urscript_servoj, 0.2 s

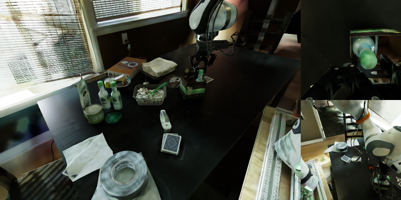R joints -9 16 -19 -132 7 146 15, 453 -254 157, -4 0 -100, 74 67 -3, 44. Camera 186 498 531, 52 -62 -59, -78 -62 -4
servoj([-0.1621, 0.2850, -0.3366, -2.3022, 0.1270, 2.5404, 0.2662])
rq_move(129)

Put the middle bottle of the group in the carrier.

servoj([-0.1446, 0.2051, -0.3427, -2.2954, 0.0780, 2.4630, 0.3161])
rq_move(127)
